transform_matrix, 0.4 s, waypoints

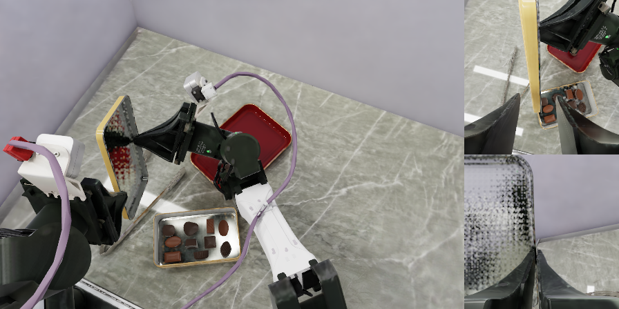R 337 257 249, -21 94 28, 82 33 -48, 2. L 213 223 320, 85 20 -49, 27 -96 8, 44. Camera 167 -7 773, 36 17 -92, 41 -91 -1
right matrix: 0.539 0.816 -0.210 0.337 -0.131 0.328 0.935 0.257 0.832 -0.476 0.284 0.249; gripper: 0.002
left matrix: 0.455 0.265 0.850 0.213 0.194 -0.961 0.196 0.223 0.869 0.076 -0.489 0.320; gripper: 0.044

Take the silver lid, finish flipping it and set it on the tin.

right gripper: 0.000
left matrix: 0.463 0.218 0.859 0.227 0.191 -0.971 0.143 0.221 0.866 0.097 -0.491 0.309; gripper: 0.039
